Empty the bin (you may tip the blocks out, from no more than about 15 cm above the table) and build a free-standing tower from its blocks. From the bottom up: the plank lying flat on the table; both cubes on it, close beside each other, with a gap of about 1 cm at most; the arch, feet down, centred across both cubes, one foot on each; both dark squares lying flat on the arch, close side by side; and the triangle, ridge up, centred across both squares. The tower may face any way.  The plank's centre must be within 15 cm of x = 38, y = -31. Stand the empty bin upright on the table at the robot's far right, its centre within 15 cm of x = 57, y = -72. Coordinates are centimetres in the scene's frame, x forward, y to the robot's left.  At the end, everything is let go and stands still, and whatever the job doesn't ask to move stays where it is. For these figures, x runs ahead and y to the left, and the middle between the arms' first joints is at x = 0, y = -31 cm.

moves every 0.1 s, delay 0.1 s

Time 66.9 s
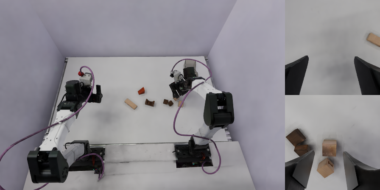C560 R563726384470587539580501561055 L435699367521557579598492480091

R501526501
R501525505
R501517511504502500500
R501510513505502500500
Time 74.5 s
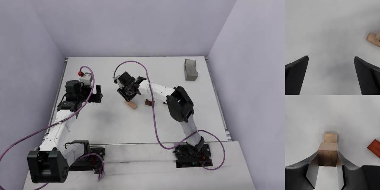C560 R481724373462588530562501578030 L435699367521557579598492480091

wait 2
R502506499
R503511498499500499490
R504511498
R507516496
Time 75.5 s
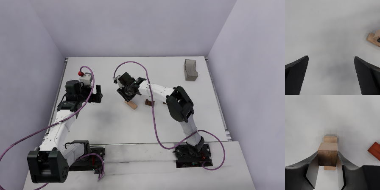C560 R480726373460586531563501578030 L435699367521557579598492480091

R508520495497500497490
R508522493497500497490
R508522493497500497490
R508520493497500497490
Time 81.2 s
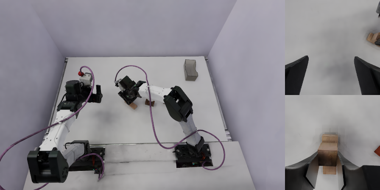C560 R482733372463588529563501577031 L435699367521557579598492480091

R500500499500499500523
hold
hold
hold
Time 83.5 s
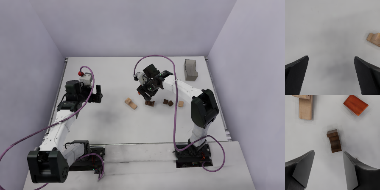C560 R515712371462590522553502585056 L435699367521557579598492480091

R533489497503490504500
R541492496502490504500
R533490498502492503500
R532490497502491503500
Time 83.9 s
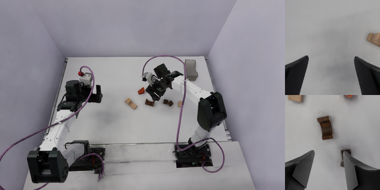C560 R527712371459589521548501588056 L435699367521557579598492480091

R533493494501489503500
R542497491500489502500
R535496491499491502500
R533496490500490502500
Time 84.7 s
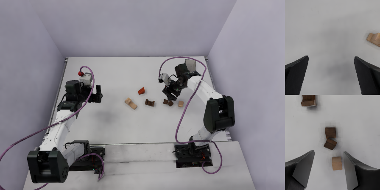C560 R550714373456588518538500592056 L435699367521557579598492480091

R529502487499489503500
R534504487499489503500
R530504488499491503500
R519509488498491503500
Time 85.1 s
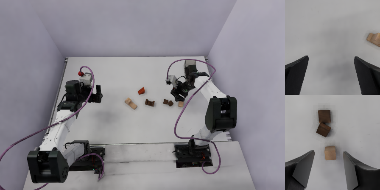C560 R562716373456588516532499595056 L435699367521557579598492480091

R509513488498491504500
R505517488497492504500
R504516490496494504500
R503512494498496504500
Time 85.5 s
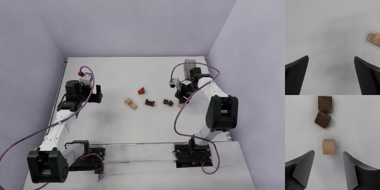C560 R567720371455588513526499597056 L435699367521557579598492480091

R502509496499497504500
R501508496499497504500
R501507496498498504500
R501508496498498504500
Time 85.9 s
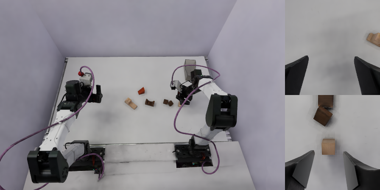C560 R568724371454588512523499597056 L435699367521557579598492480091

R501507495498498504500
R500505494498499504500
R498502495498499504500
R497500495498499504500
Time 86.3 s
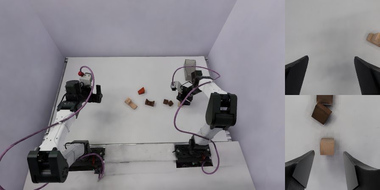C560 R570726371454588511522499598056 L435699367521557579598492480091

R497499495498499504500
R496499494497500504500
R496499494497500504500
R496499494497500504500
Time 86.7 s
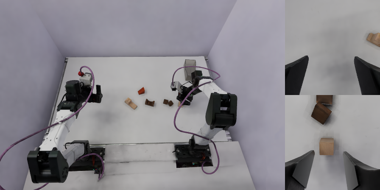C560 R570726371454588511521498598056 L435699367521557579598492480091

R496499494497500504500
R496499494497500504500
R496499494497500504500
R497499494497500504500
R498500494497500503500
R499500495498500502500
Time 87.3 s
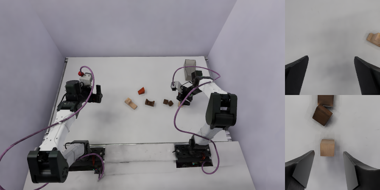C560 R569726371452587511521500598056 L435699367521557579598492480091

R499500496
R500500496
R500500496
R500500496
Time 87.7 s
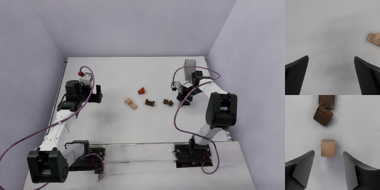C560 R569726370451587510521500598056 L435699367521557579598492480091

R500500496
R500500496
R500500496
R500500496
R500500497
R500500498
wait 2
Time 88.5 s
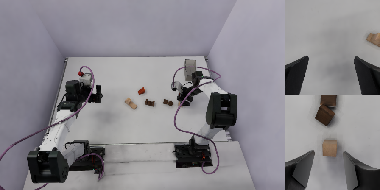C560 R569726370451587509521501598056 L435699367521557579598492480091

hold
R500509501500502500500
R500519502500503500500
R500525503500503500500
R501526506501503500500
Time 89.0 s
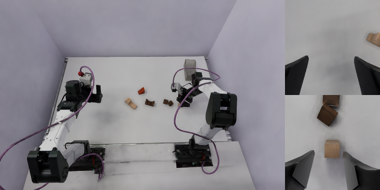C560 R569729368451587508521503598056 L435699367521557579598492480091

R501520510503503499500
R501515511504503499500
R501508511504503499500
R501504510503502499500
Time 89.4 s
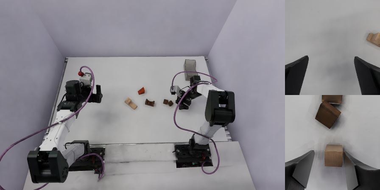C560 R569735368451587508523504597056 L435699367521557579598492480091

R501502508502502499461
R501501507502502499461
R501501506502502499472
R501501506501502499488
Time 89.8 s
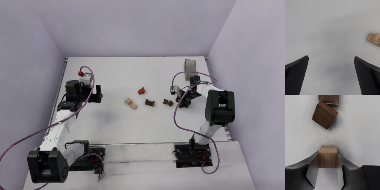C560 R569736368451587509523503597030 L435699367521557579598492480091

R501501505501501499488
R501501505501501499488
R499483505501503499490
R496465505501504499490
R479450505501507499490
R463437508504509499490
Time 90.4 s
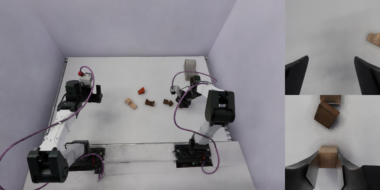C560 R568734367451587508525505597030 L435699367521557579598492480091

R453443508504509499490
R453455505502511498490
R459467505500513498490
R473476507501512497490
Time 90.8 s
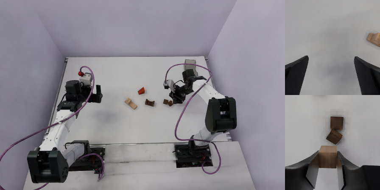C560 R554720367450586511528504596030 L435699367521557579598492480091

R472475509503512498490
R468473511505512498490
R460470513507512498490
R466472515508510499490
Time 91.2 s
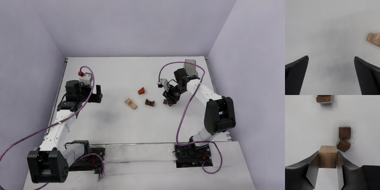C560 R545718365453588510535508593030 L435699367521557579598492480091

R465472517509510500490
R463474519509512500490
R455473519509512500490
R460477519509510501490
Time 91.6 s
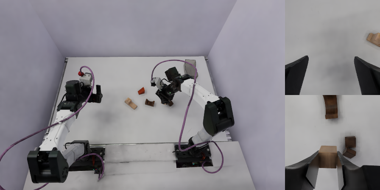C560 R535714364456589512540507591030 L435699367521557579598492480091

R460482519508511501490
R460485518507512501490
R452483519508512501490
R457482518509510502490
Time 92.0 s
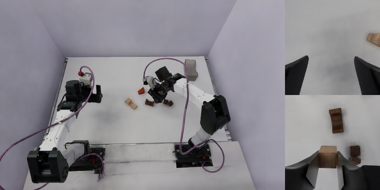C560 R524712364458589515545507589030 L435699367521557579598492480091

R456483518509510502490
R456485519509512502490
R448485519509512502490
R456486517508510503490
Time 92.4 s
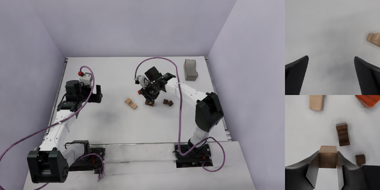C560 R513711364460590517550505587030 L435699367521557579598492480091

R456489515508510503490
R456492517509512503490
R451494518509512503490
R456494516509510504490
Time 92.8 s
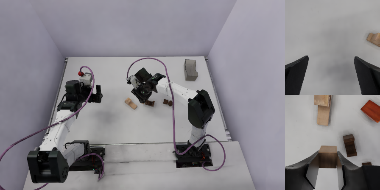C560 R502713364463591520554504584030 L435699367521557579598492480091

R464498514509509505490
R474499516509509505490
R477501518510508505490
R479504517509507504490
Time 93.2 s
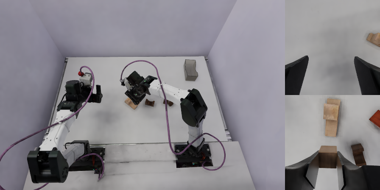C560 R494716363464591521558504582030 L435699367521557579598492480091

R481504516508506504490
R482503513508505504490
R484503511508505504490
R485503510507505503490
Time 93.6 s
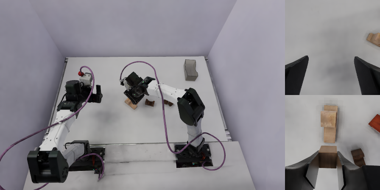C560 R492719365463590524560504580030 L435699367521557579598492480091

R485504510507504503490
R485504510507504503490
R486501510507504503490
R488498510507504503490
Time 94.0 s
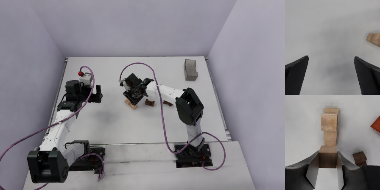C560 R491722365463590524561504579030 L435699367521557579598492480091

R489496510507503502490
R490496510507503502490
R490496509507503502490
R490496509507503502490
R489496509507503502490
R490496509506503502490
R490496509506503502490
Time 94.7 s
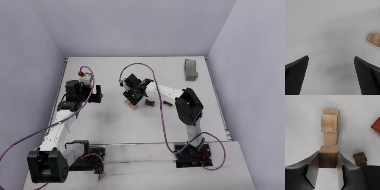C560 R491722365464590525562503578030 L435699367521557579598492480091

R490496509506503503490
R490495509506503503490
R490495509506503503490
R490495509506503503490
R490495509506503503490
R490495509506503503490
R491495508506502502490
R493496506505501501490
R496498504503501501490
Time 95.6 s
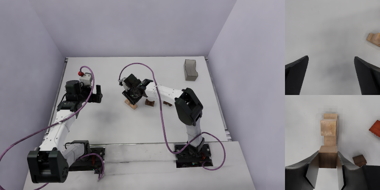C560 R489722366462588529563502577030 L435699367521557579598492480091

R498498503
R498499503
R499499502
R500499502
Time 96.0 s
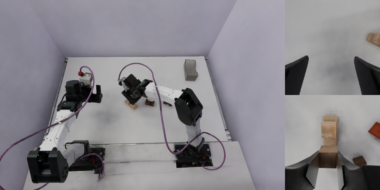C560 R488721367462587530564501577030 L435699367521557579598492480091

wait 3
R499504503
R498510503
R497515503501500500490
R498519503501499500490
R498514502
R497511503
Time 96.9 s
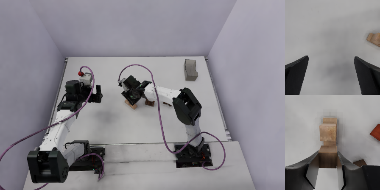C560 R488726367462587531564501577030 L435699367521557579598492480091

R496508503
R497509503
R499511502
R499512501
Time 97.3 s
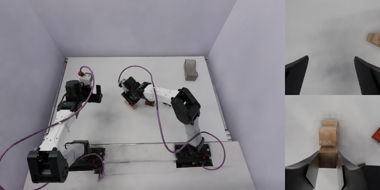C560 R487728368461587531564501577030 L435699367521557579598492480091

R499511501
R499509501
R499506501
R500504501
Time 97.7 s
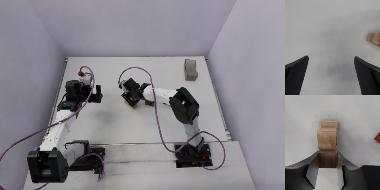C560 R487731368461587531564501577030 L435699367521557579598492480091

R500502501
R500502500
hold
hold
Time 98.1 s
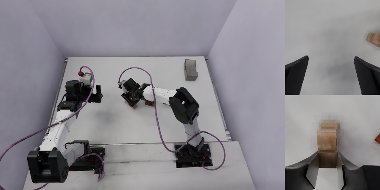C560 R487731368461587531564501577030 L435699367521557579598492480091

hold
R501502500
R501502500
hold
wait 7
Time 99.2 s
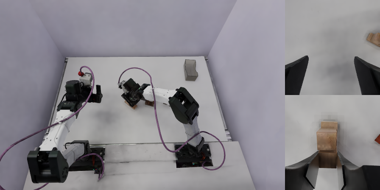C560 R487732368461587531563500577030 L435699367521557579598492480091

R500500500500500500527
R500500500500500501527
R500500500500500501523
hold
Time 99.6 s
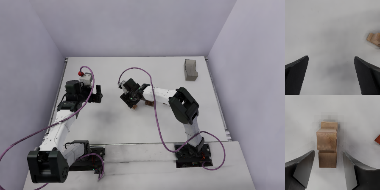C560 R487732368461587531563500577055 L435699367521557579598492480091

R499498500
R499497500
R499498500
R499479500
R499461499
R503444500498498497500
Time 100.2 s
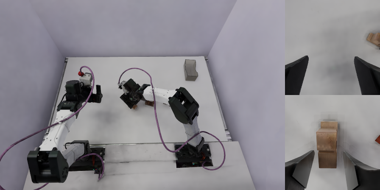C560 R487732368462587531563500578056 L435699367521557579598492480091

R504427502498496496500
R518434504495492491500
R536454499491489485500
R554480497487488479500
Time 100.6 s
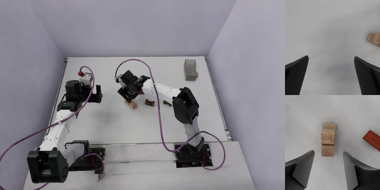C560 R486716371463588530559498580056 L435699367521557579598492480091

R562498497485487475500
R561511495483485474500
R558514493483484475500
R550514493484484477500
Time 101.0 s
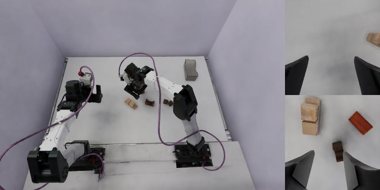C560 R500715373480596517550495587056 L435699367521557579598492480091

R543513494486486480500
R534510496489488484500
R526509496491491487500
R519507497493493490500
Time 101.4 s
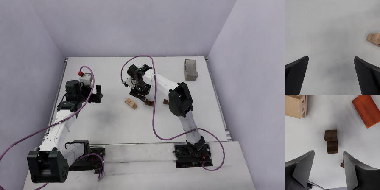C560 R511722372496600503537499593056 L435699367521557579598492480091

R513504499495495492500
R511503499496497493500
R510501499496498494500
R509500499497498495500
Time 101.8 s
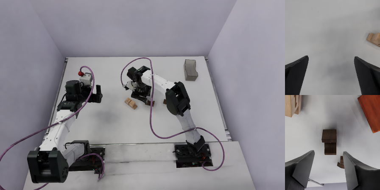C560 R513726372503600499532500595056 L435699367521557579598492480091

R508500499497498495500
R508500498497498495500
R507499498497499495500
R506496498497499496500
